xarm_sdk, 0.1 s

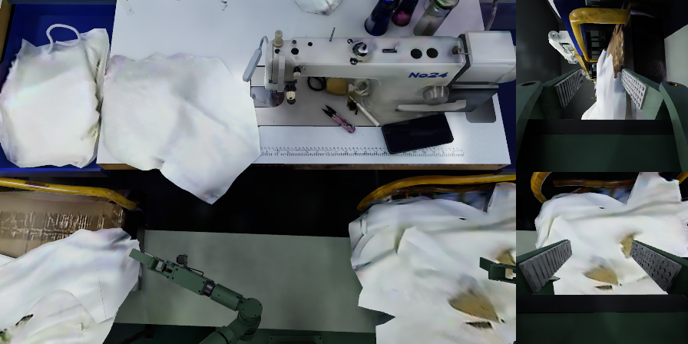R 316 -438 314, 28 0 -96, -2 -100 0, 85. L 338 455 153, 40 91 -12, -5 -11 -99, 63. Camera 289 130 1182, 27 0 -96, 0 -100 0
right.set_servo_cartesian([315.6, -437.7, 313.9, -179.9, -16.3, -1.1])
right.set_gripper_position(850)
left.set_servo_cartesian([338.0, 454.7, 152.8, -97.2, 0.1, -23.7])
left.set_gripper_position(626)

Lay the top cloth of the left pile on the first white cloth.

left.set_servo_cartesian([341.9, 464.9, 151.6, -96.7, -0.1, -23.7])
left.set_gripper_position(639)
